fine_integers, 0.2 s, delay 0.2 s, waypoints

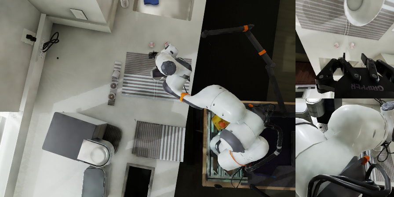R 456 -566 170, 10 -47 -88, 99 10 6, 56. Camera 508 -186 1429, 0 -8 -100, -100 -4 0
45619,-56608,16989,18299,19877,-3973,5588

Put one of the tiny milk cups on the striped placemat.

48713,-63967,9181,18801,21286,-1552,5564
